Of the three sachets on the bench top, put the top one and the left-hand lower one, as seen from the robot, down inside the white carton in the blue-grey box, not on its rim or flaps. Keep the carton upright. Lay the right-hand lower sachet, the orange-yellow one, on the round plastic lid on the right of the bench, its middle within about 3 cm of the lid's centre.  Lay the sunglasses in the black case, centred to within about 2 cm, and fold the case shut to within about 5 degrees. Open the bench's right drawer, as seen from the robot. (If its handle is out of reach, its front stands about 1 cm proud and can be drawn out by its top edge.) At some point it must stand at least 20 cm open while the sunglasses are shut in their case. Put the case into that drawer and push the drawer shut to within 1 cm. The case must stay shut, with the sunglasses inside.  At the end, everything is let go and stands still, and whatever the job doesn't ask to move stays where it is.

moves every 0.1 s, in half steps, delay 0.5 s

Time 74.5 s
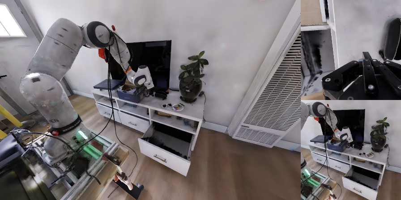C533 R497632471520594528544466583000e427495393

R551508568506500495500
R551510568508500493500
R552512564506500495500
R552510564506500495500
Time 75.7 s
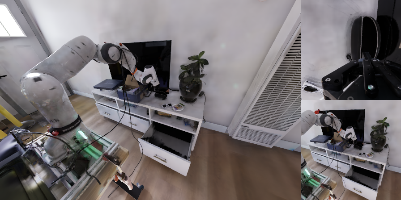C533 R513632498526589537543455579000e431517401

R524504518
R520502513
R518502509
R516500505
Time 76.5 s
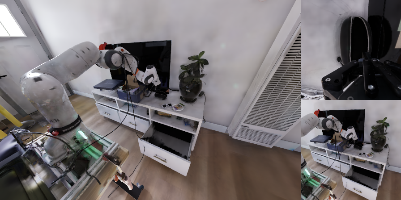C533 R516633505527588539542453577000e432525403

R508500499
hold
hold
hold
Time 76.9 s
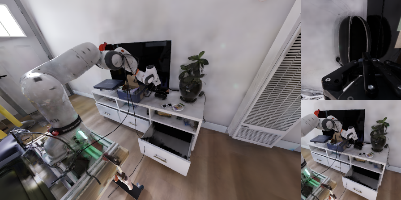C533 R517633505527588540542452577000e432526403

hold
hold
R499522502499502502500
R498544503496502505500
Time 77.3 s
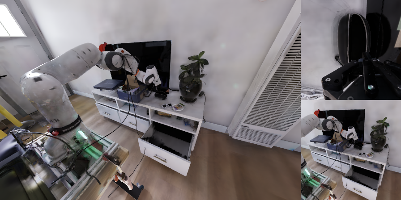C533 R518633505528588539542452577000e432526403

R500560510496502505500
R504568515
R510564523
R515558526
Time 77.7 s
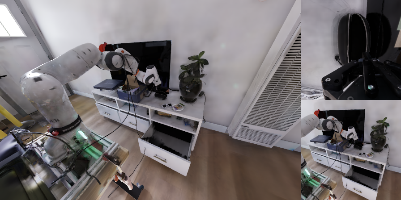C533 R518633505528588539542452578000e432527403

R516546525501500498514
R514534521501500498508
R510520513502500497519
R506508505504500498511
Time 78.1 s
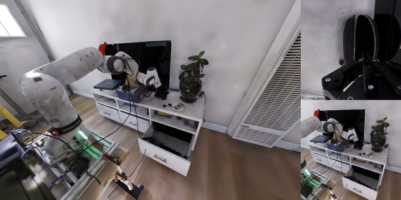C533 R517641505525590537544456578000e432534403

R501502496503500500522
R499496492503500500513
R500490493503500500513
R500486493503500500505
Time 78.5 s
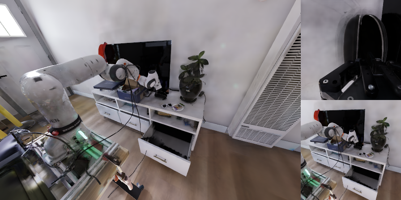C533 R518648507525590536544457579011e432545403

R502476497503500500494
R504464501503500500492
R504442501503500500490
R502426497
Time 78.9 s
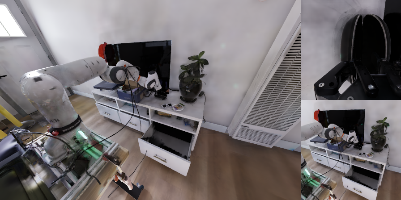C533 R518649507525590536544456579032e432547402

R496416489
R489412482
R486432479
R481456478
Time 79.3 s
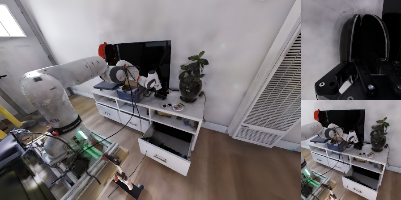C533 R519648508526590536544456578027e432546403

R480478480
R480492483
R484496485
R486492489
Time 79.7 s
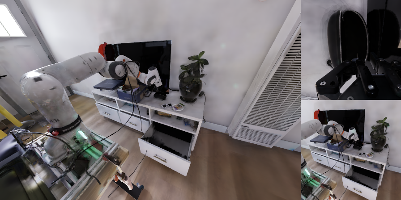C533 R521638509526589537544455578023e432539403

R486496489
R484506485
R482520481
R486528482
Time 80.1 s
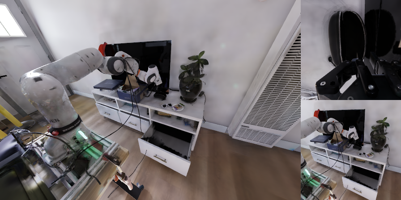C533 R520634508526589536544455578023e432533403

R491526486
R498518493
R502506501
R504500505
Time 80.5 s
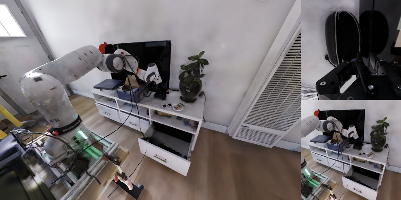C533 R520630509527589538543454578023e432530403

R505498506
R505498506
R505498506
R505498504
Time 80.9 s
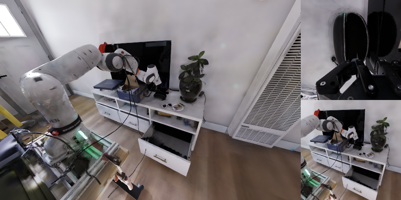C533 R518634506525590537544456578023e432529403

R505500504
R503502502
R503504502
R502504501
R502506501
R500506500
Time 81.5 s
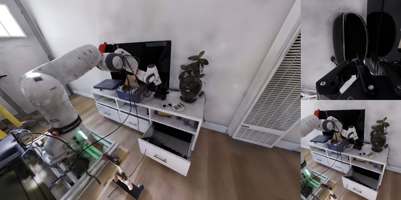C533 R518633506525589537544455578023e432529403

R500506500
R500504500
hold
hold
hold
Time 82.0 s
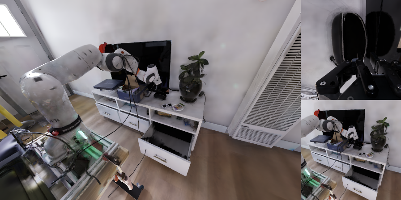C533 R518633506526589537544455578023e432529403

hold
hold
hold
R498500489497490498500
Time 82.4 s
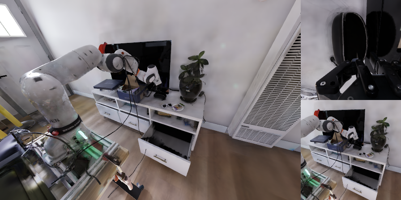C533 R518634507526589537544455578023e432529403

R500500480496482495500
R499500464494468491500
R500500450494458488500
R498496439492452487500
R496492435492448484500
R490486433492446484500
R485484434492446484500
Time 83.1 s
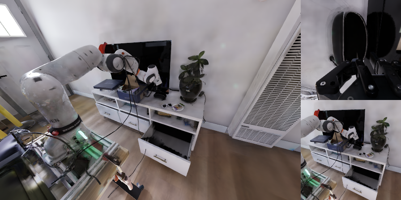C533 R519634506525589538539455580023e433529402

R480484433492446484500
R479486434490444483500
R477488433490444483500
R477488433490444483500
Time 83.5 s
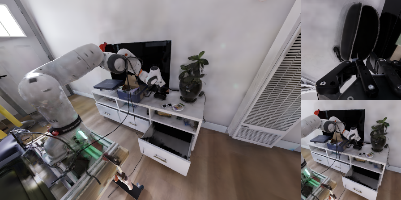C533 R521636500520589541518456588023e438527397

R477490433490444483500
R476490432490444483500
R476492432490444483500
R474492431489444484500
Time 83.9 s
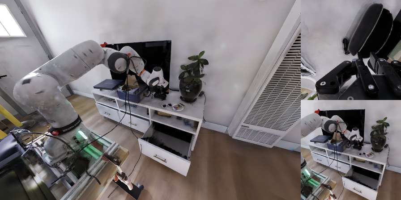C533 R522636492515589543491458590023e444523390

R473494432489444484500
R473498432488442486500
R474502435488442486505
R476506439486442485505
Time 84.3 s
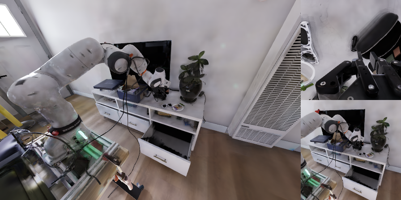C533 R523636484510589544465462585023e449520383

R478512443486442485509
R480516447488444486505
R480522450488444486508
R483526452488444486500
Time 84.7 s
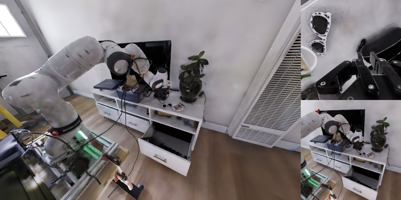C533 R524636476506590544441468574024e453518376

R486530455491442486509
R490532457491442486505
R493532460491442486509
R497532460491444486500
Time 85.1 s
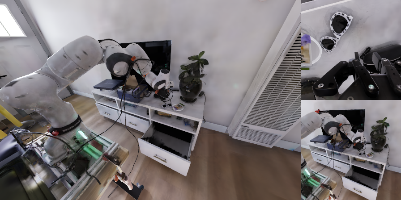C533 R524637469501591540421476556034e455518371

R498532463491444486510
R499532464492444484505
R501532466494444485509
R500530467492448487500
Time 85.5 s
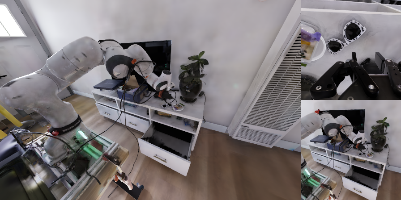C533 R524641462496593536407483534043e457519367

R498526476493458490500
R497522480494464491505
R495520486494468491505
R494518488496470492500
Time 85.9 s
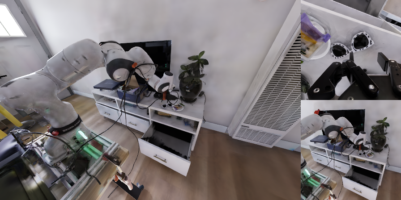C533 R525644455494595531401490509053e459521364

R494518488496472492500
R493514492496478495500
R494514491496480495500
R494514491495478494500
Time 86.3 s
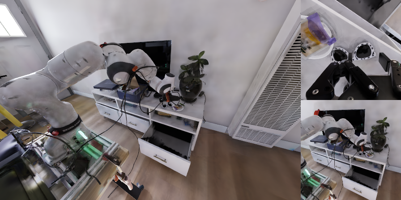C533 R526647450492596528401495489061e459523362

R493514492495480494500
R492512497496486495500
R491508498498490496500
R492508501498492496500
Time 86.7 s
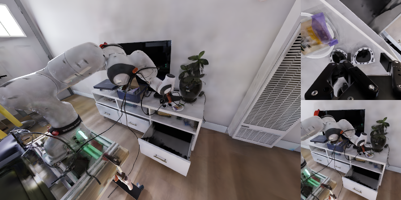C533 R527649448492596526402498478063e460525362

R492506501497494498500
R490506503497494498500
R490506503
R492504501
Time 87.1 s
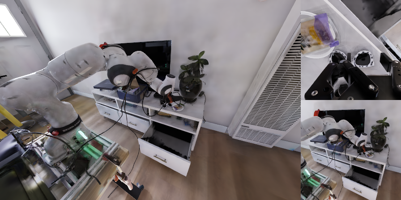C533 R527650447492597524404499472063e460525361

R494502501
R496500499
hold
hold
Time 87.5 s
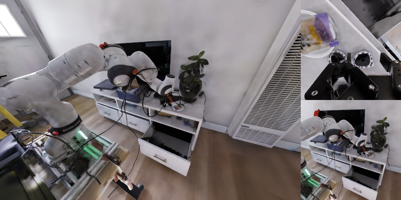C533 R527650447492597524405500469063e460525361

hold
hold
hold
R498512499
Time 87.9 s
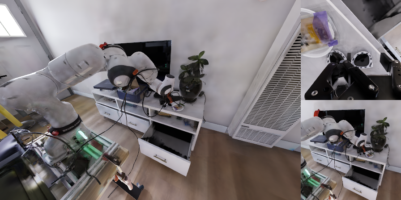C533 R526651447492597523405500468063e460526362

R498526499
R498538499500502500500
R500546500
R505538504
R510532513
R515524524504504495500
R518518523502504494500
R516514525502504494500
R515512526502504494500
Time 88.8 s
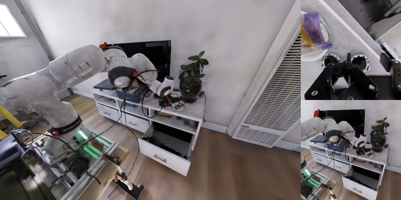C533 R524655446490597522405498468063e460527362

R516512525504502495500
R515512524504502495500
R514512521504502495500
R514512518504504495500
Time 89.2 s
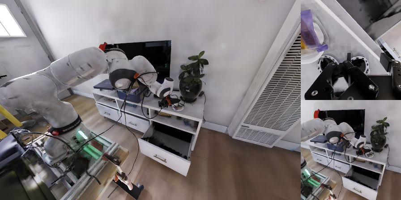C533 R523658448490597522405497468063e460530363

R514510518504504495500
R515510516504504495500
R516510515504502495500
R518510513504502495500
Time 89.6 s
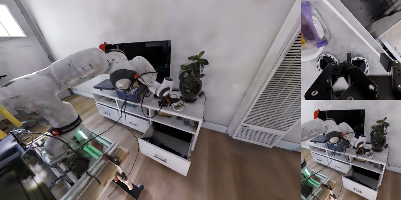C533 R522658450490597522405498468063e460530365

R519510512504502495500
R517510510504504495500
R518508509504502495500
R516508509
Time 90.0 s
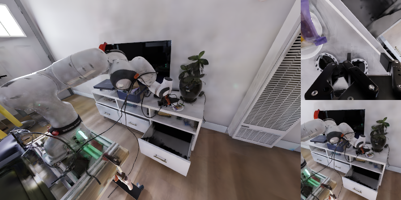C533 R522658451490597522405498468063e459531365

R511506506
R506504505
hold
hold
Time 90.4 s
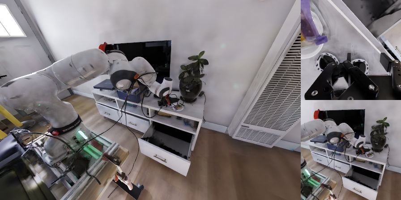C533 R522658452491597522405498469063e459532366

hold
hold
hold
hold
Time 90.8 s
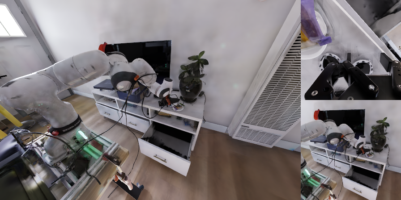C533 R524660453493597524405500469063e459533366

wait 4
R497498500499506502500
R496498502499512502500
R494498505499524502500
R491498508500532500500
R490496510499532502500
R486494509499526502500
R487490508498518503500
R488488509499512502500
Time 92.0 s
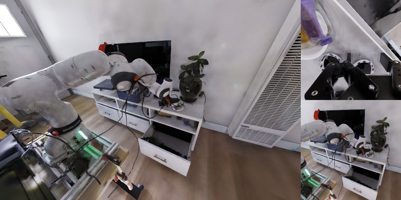C533 R524660453493597524404500471063e459534367

R488488509499508502500
R491490508499508502500
R492490507498506503500
R494490505498506503500
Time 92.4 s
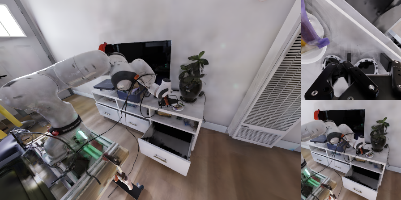C533 R524661455497597525401501483063e458534369

R495490504497506500500
R496490502497506500500
R497490500497506500500
R498490499
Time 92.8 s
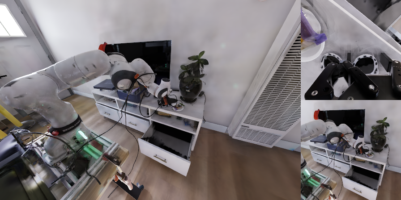C533 R523661457497597525401501485063e458534370

R500490497
R500490497
R497494498
R494496498
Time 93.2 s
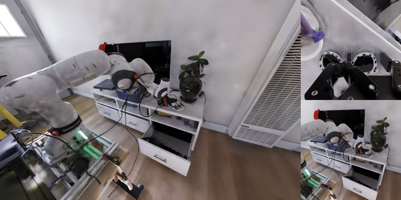C533 R523661458497597525401501486063e458534371

R492500497
R492502497
R495502496
hold
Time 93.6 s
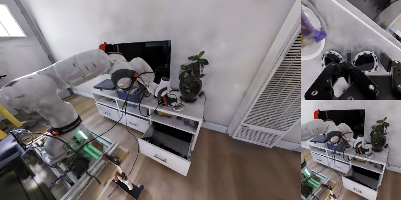C533 R524660458498597525401501488063e457533371

hold
hold
hold
R500500500500498503460
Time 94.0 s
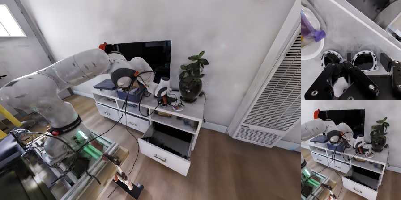C533 R523659458498597524401501488063e457532371

R500500500500498503460
R500500500500498503460
R500500500499498502460
R500500500500498500460
R500500500500498500460
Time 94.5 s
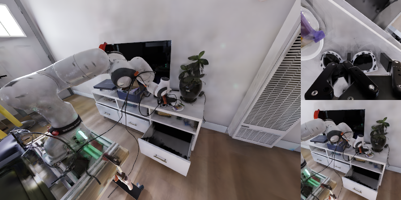C533 R523659458498597524401501488061e457532371

R501472498502502501490
R500442497502508501490
R499406494503512500490
R496378489503518500490
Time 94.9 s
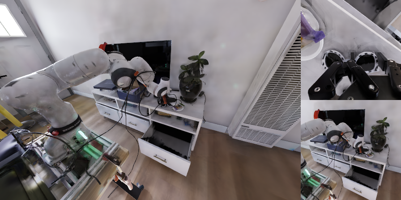C533 R523659458498597524401500489050e457532371

R485366506503526500490
R475366524504532501490
R464406551504534501490
R459446572506534499490
R460480587504534498490
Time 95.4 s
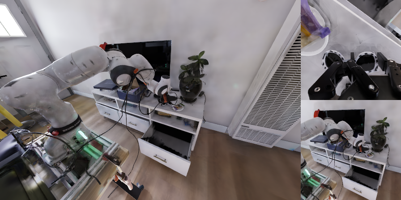C533 R524653459498597526400501491050e457527370

R473502570504526495490
R484508575505526494490
R495504581506530495490
R498502593508532493490
